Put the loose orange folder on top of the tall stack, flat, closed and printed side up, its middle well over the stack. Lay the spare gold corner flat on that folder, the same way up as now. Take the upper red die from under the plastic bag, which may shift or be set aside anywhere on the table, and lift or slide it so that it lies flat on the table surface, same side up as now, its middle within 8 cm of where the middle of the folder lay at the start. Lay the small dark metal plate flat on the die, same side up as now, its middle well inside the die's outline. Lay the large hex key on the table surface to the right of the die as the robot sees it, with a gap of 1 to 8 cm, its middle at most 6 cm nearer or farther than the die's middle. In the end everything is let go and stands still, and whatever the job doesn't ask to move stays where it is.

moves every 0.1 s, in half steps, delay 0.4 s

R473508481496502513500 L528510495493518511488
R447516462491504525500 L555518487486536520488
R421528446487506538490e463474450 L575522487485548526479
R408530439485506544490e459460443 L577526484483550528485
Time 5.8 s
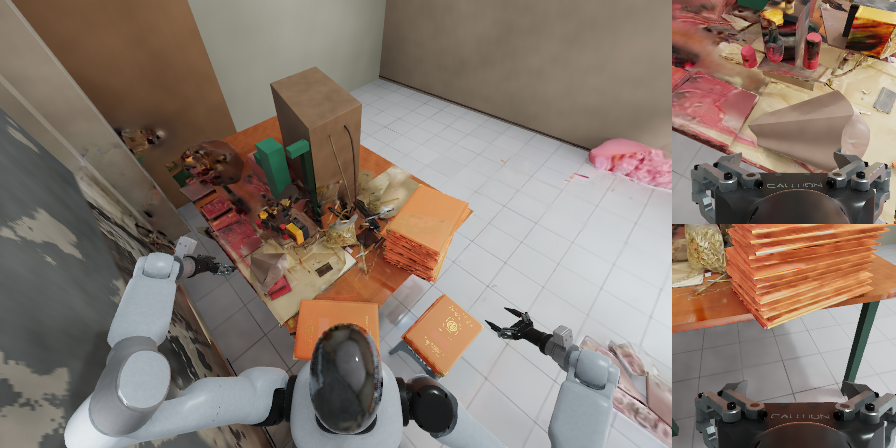C552 R644751333462557572589501546102e617719207 L390711370520583553591504459101e411620254

R404540429481506545487 L581528484481552527477
R403536432481506545492 L581526484481552527484
R401532434483506544489e454458451 L579526484483550528477
R401530434483506544492e458442455 L579526484483552528485
R402538430481506545489 L570532481483552526477e516496528
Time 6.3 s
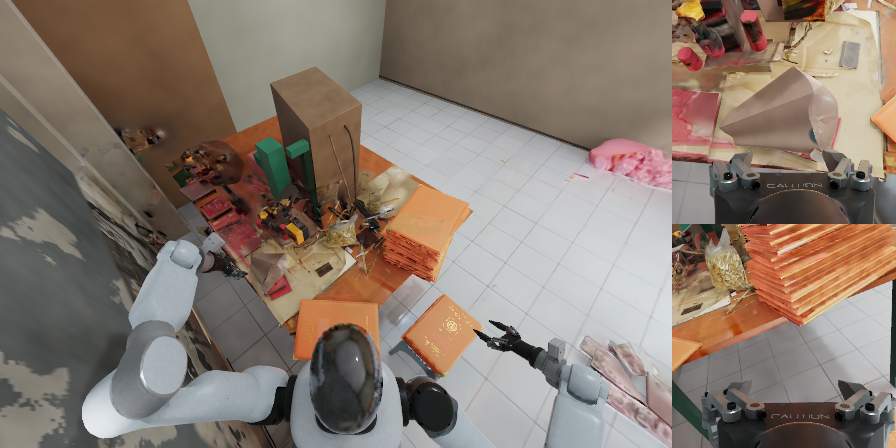C552 R626756321449551570586531541093e610715198 L404717366518592535569513429076e417617260

R401534432484506546493 L562534482485554526484e503502526
R401530434484506546489e468448474 L552538483489554524480
R401530434484506546493e480434482 L544540484493556525488
R402534430482506547489 L530544484495556523488e492504515
R403530432484508546493 L524548481497556523494e473508511
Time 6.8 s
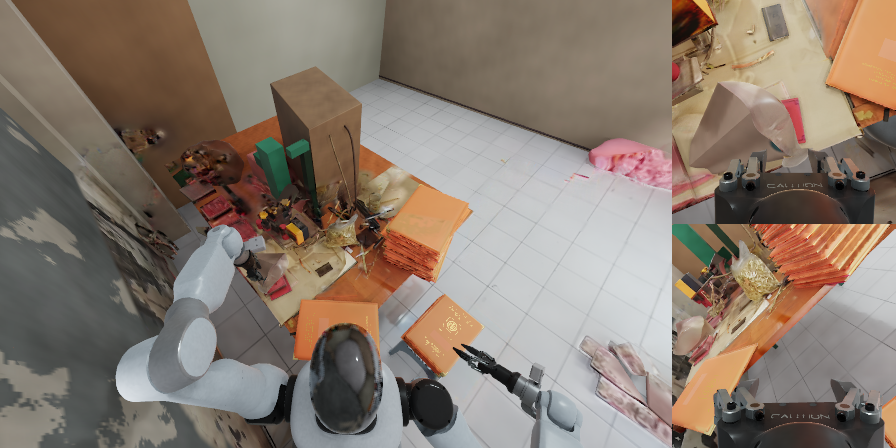C552 R601763305435536567568568529078e599707187 L421723363505599515526513404044e426614269

R401528438484508546489e496462499 L514554484500556518492
R400528440484508546492e515460508 L508556481500558516495
R393532451483504540488 L499558480500558516492
R389526468487504538492 L497558480500558516495e464512505
R395518495492504529492e511516505 L497560478500556514492e458514505
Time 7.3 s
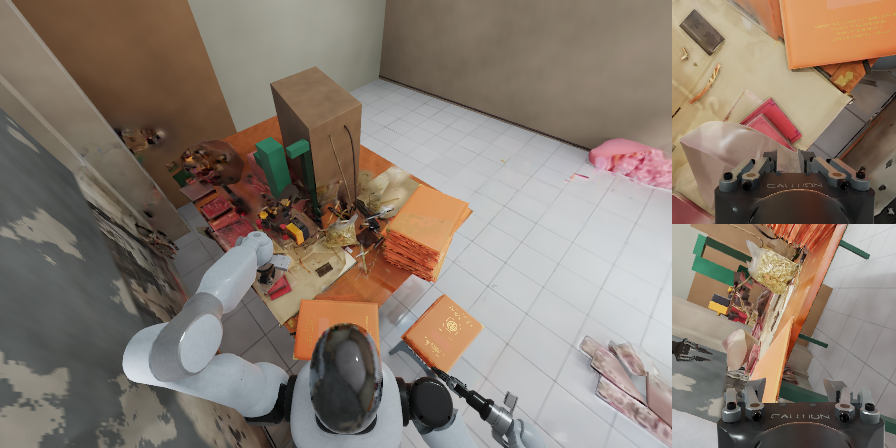C552 R576770288429517568535592515064e592699182 L428733360488599513474509404024e425614273

R403514510495504521500e517518510 L499560478502558512495
R407508526498500512495 L496570480500552512494
R412506539499500508500 L494580483500544512500
R416500551 L493584493499524506500
R418500553e496548502 L494582499498508502500
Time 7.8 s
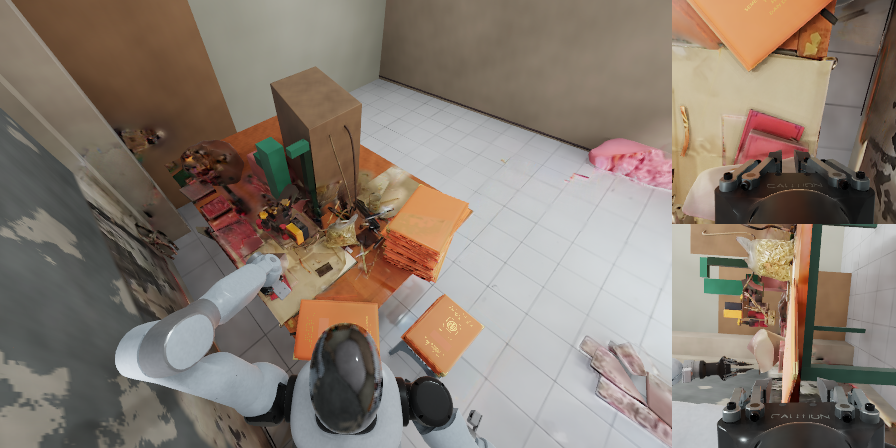C552 R550777280429502570505600502050e593698183 L427746359482595524428504431013e420617276

R428496549e503544506 L488560516500502502500
R437496544 L485540524504500501500
R465496527 L489516522
R489494509 L497506504
hold
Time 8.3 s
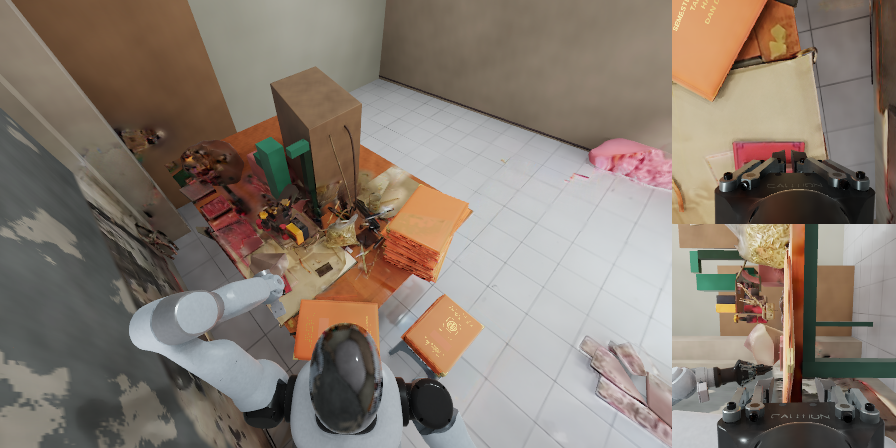C552 R529780290429501571501600500047e592707183 L425765358482594529412498452008e416621288

hold
R497498504500500500484 L499500506
R493498509500500500484 L495500509
R491496511500500502488 L495500511502500502500
R491496509 L495500509
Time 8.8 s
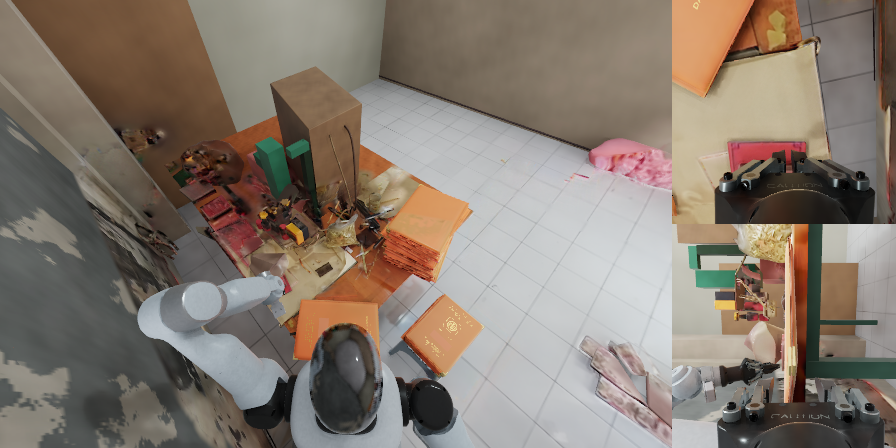C552 R523779295429500570500600501047e591712183 L424769360482594530412498452008e416623293

R491496509 L495500511
R489496509e511504507 L495500511
R489496509e513504506 L495500509502500502500
R491496507 L495500509
R491496509 L495500509
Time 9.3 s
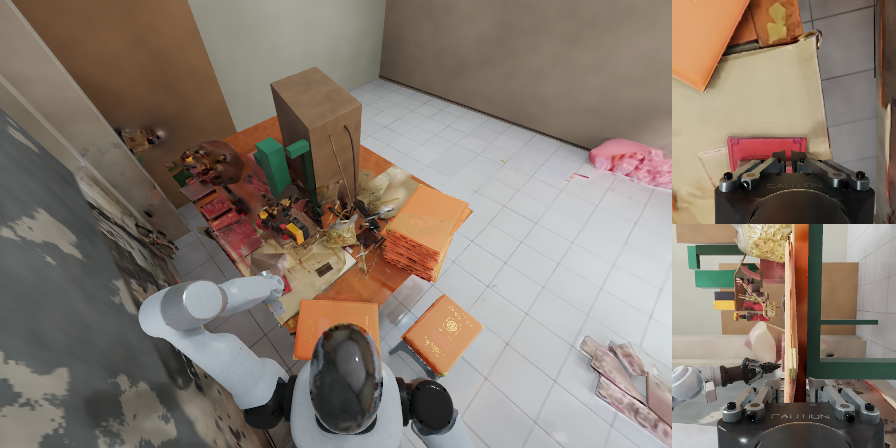C552 R522779296429500570500600501031e591713183 L423769362481593531412498452008e416624294

R491496511 L493500511502500502500
R491496511 L493500509
R491496509 L493500509
R491496509 L493500511502500502500
R493496507 L497500506
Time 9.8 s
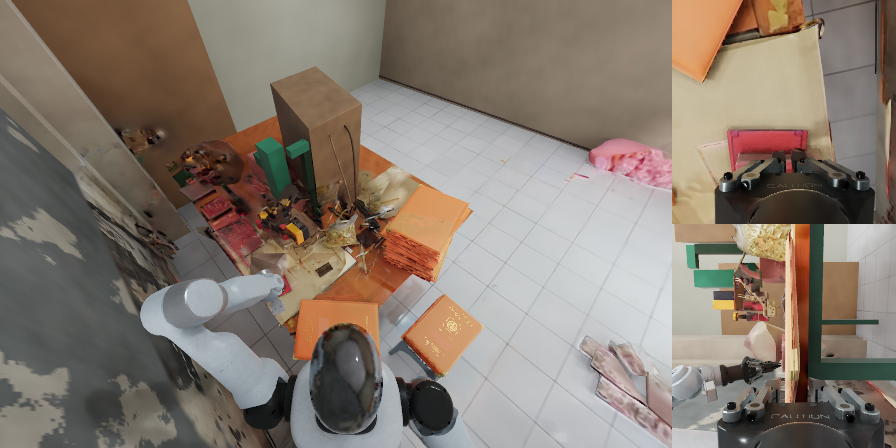C552 R519779298429500570500600500031e592715184 L422769364481593532412498452008e416624295

R497496504500500500469 L495498509
R498498502500500500469 L493498511502500502500
R500498500500500500479 L493500511
R500502500500500500487e511498505 L493500511502500502500
R500502500500500500487e511498505 L492500513
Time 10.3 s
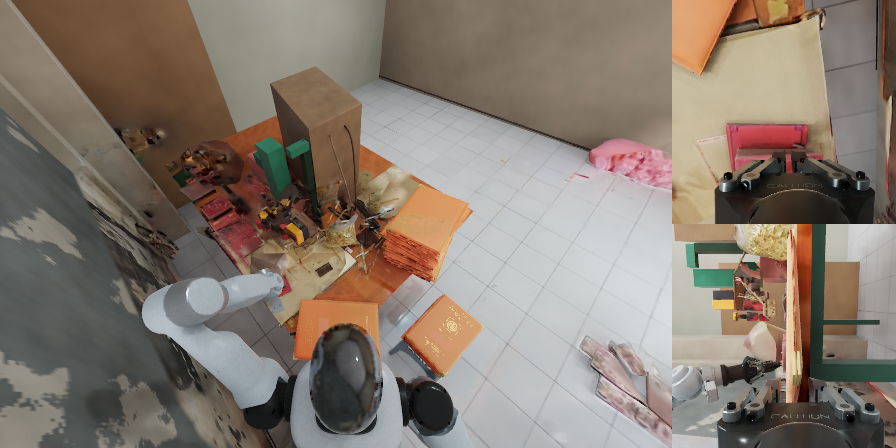C552 R518778300429500570500600501026e592716184 L421769366480592534412498452008e416624296

R500502500500500500487 L492500513504500501500
L494500513
L493500509502500502500
L493498511
L492498513502500502500
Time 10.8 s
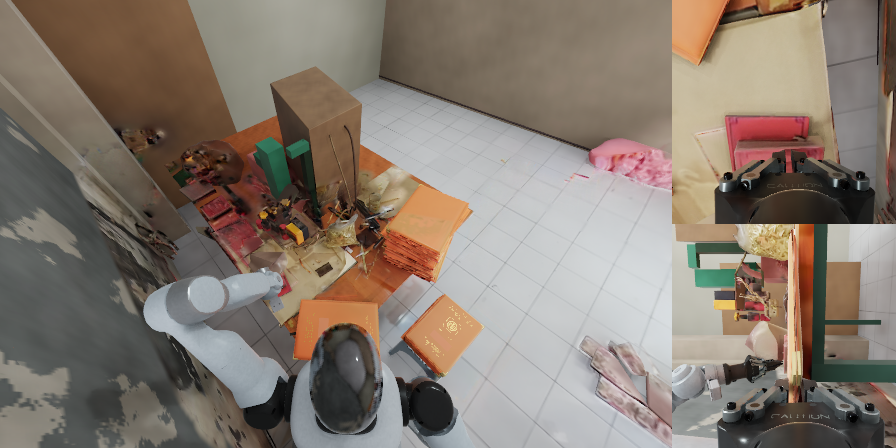C552 R517778300429499570500600501014e593716185 L419769369479591535412499452008e416625297

L492500513
L493500511
L493496509
L495496509
L495496509
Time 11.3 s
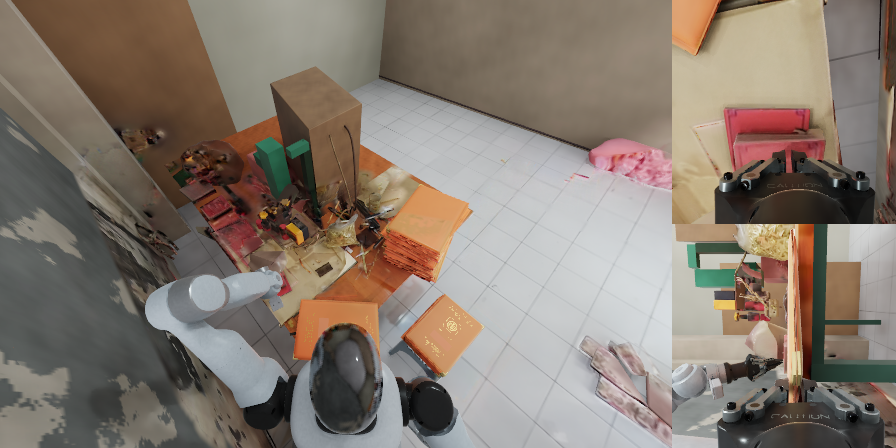C552 R517778300429499570500600501014e593716185 L418769371479591536412498452008e416625298

L495496509
L495496509
L495496509
L495496509
L495496509
L496494513513498508500
L494492517524498515500
L498494512528500517500
L501498506526502515500
L502502502520502514500
L502500504518502512500
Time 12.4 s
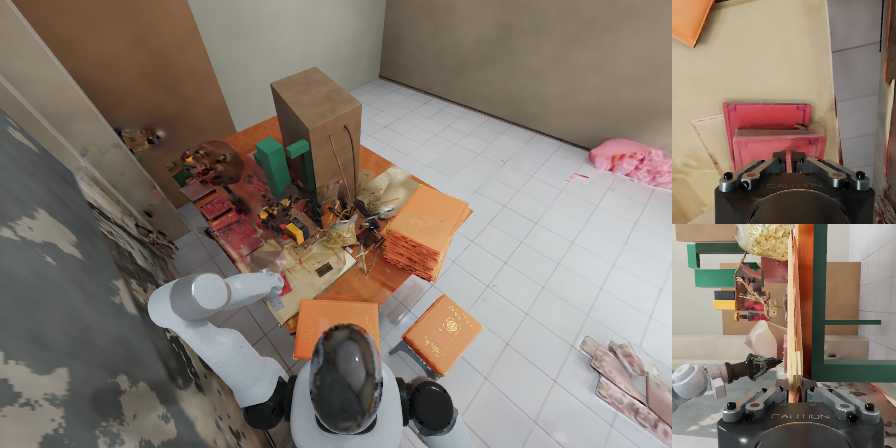C552 R517778300429499570500600501014e593716185 L417769373475587542413498451007e417626300

L502500504511502507500
L502502502507500505500
L499498510509500507500
L499500506507500505500
L497500506e493508509
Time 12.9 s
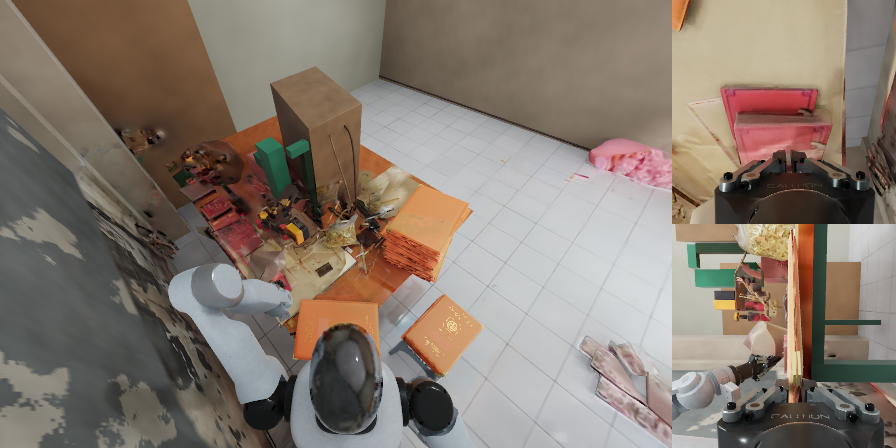C552 R517778300429499570500600501014e593716185 L417767376465573559413498450007e422628308

L497500508502502502500e499506506
L497502508
L495500509
L493498511e513500506
L493500509e511500505
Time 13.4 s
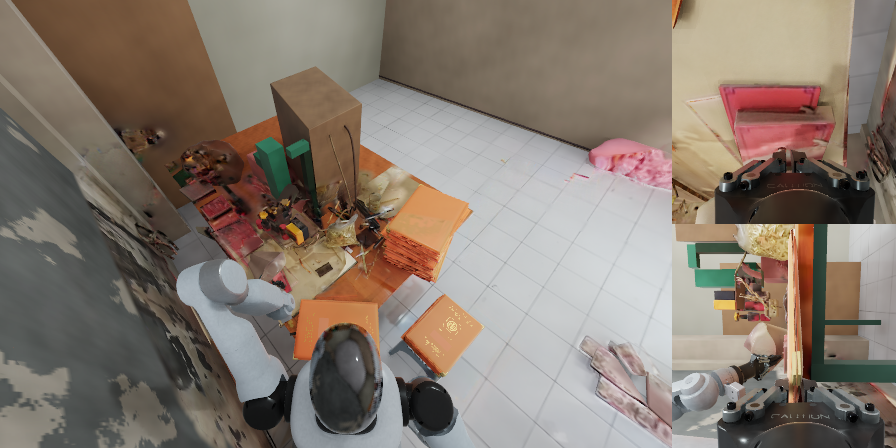C552 R517778300429499570500600501014e593716185 L416767377463568563413498450007e423630312

L493500509
L495502509
L495502509
L495502509
L495502511
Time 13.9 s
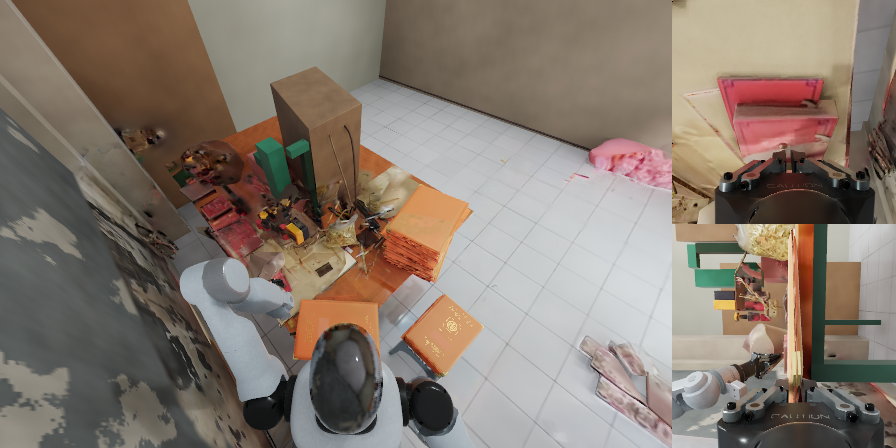C552 R517778300429499570500600501014e593716185 L415767380462568563413498451007e425630313

L495502511e484504498
L495502509e482506498
L495504509498500498500
L497504510
L497502508
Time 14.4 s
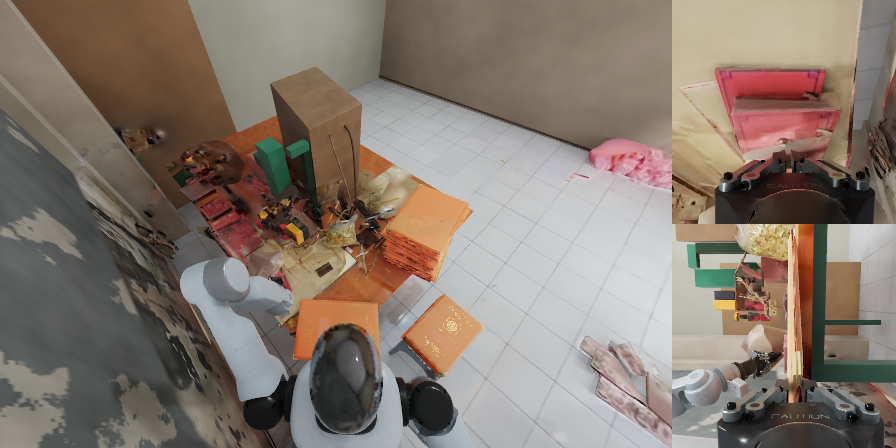C552 R517778300429499570500600501014e593716185 L414767382462568563413498451007e425631313

L497504508
L497504508498500498500
L495502511
L497500508
L497500508498500498500
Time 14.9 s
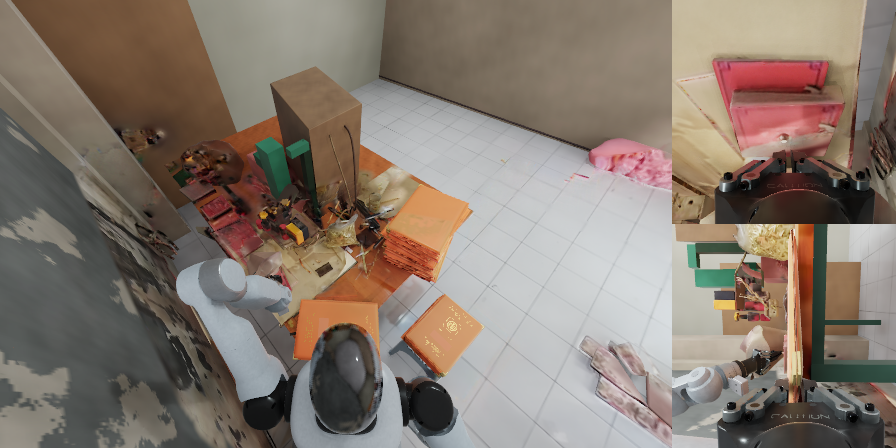C552 R517778300429499570500600501014e593716185 L413767384463568563413498451007e422631313

L497502508
L494498513498500498500
L497500508
L499498506
hold
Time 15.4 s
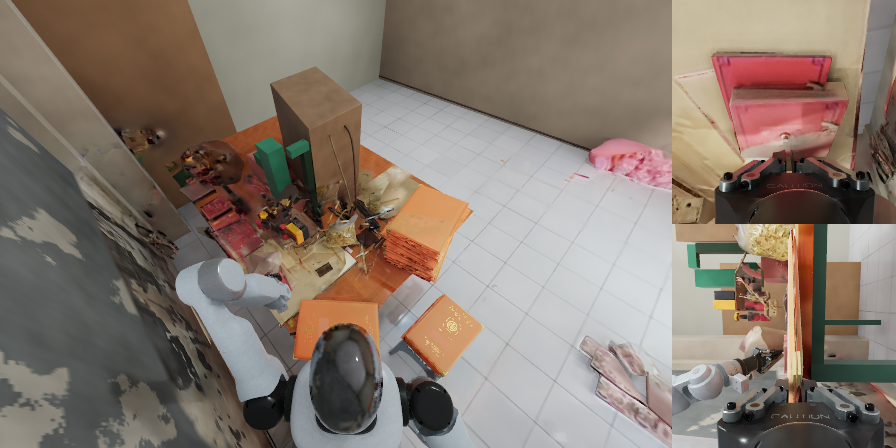C552 R517778300429499570500600501014e593716185 L412768386463570562413498451007e421632313

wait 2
R508478503502504500490 L499500504498500498509
R517456508504506501490 L497500508496500497509
R549436524511516509490 L494498513496500497516
R575422537520522516490 L492498513494500497511
R588422539522526515490 L492498513494500497516
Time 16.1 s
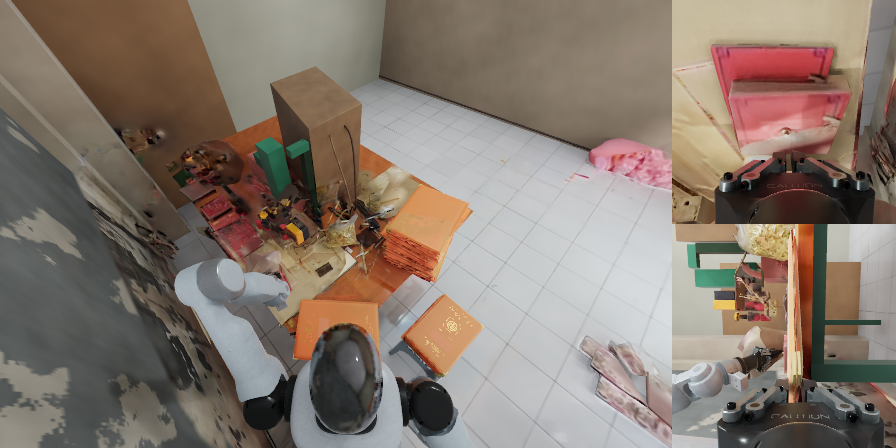C552 R518778300429499571500600501014e593716185 L411768388464571561413498451008e421632312

R590426539522528515490 L492496515496500499511
R586422542522528513490 L492498513496500499516
R584420546522528511490 L492500513496498497511
R579412551522530511490 L492498513496498497516
R575408553521532509490 L492498513496500497511
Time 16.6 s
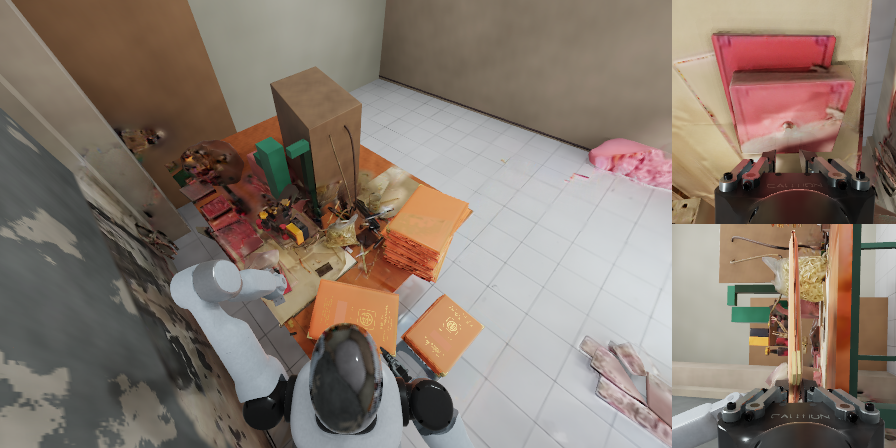C552 R534763308443485581493599513014e590712183 L411768390467575557413498452030e420631311

R568404556519532506490 L492498513496500497516
R564402558519534506490 L492498513496500497511
R558398561517532504490 L494500513496500499515
R556400563514532502490 L492500513496500499510
R553404570510526501490 L493508511496500499506
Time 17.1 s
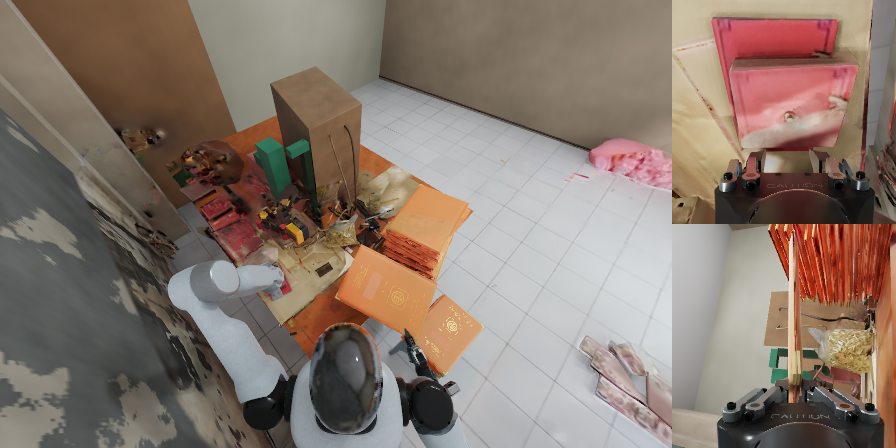C552 R556746321469469590491595529014e582716180 L409769393469579553412498452052e418631310

R554410576508520501490e531564534 L493510511
R551422584502512500490e561562549 L495514507
R546432591494504499490 L495514509
R544442595490498497490 L495514509
R543448597487494496490 L495514509
